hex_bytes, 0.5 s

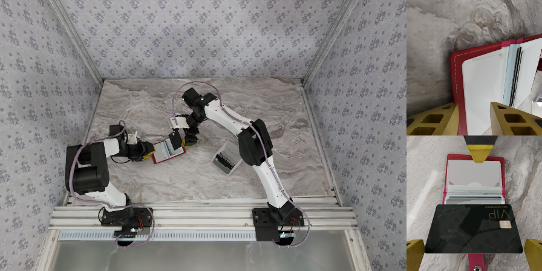R -100 859 496, -58 79 -20, -38 -4 92, 84. L -234 934 450, 65 71 28, 66 -70 26, 24. Camera 955, 0 87 50, 100 0 0

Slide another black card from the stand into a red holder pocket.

8008158787F581080C1F9800800800800800800C0A
